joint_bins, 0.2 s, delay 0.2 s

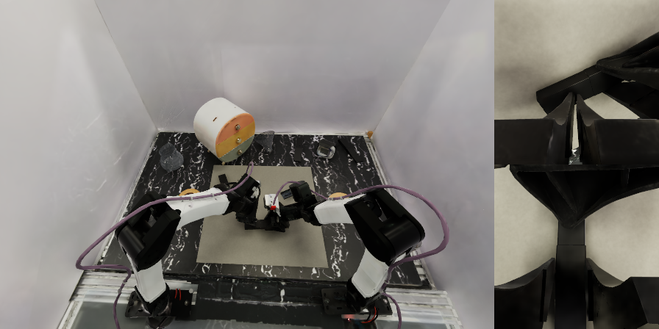R joints 26 103 40 13 -53 -45, 259 -46 24, -1 88 -47, 100 1 0, 34. L joints -43 108 67 -24 7 -32, 263 1 36, 22 -38 -90, -27 -91 32, 0. Camera -81 8 817, 62 2 -78, -1 -100 -3

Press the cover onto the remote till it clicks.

128 128 128 128 128 128 50 130 122 132 113 124 131 0
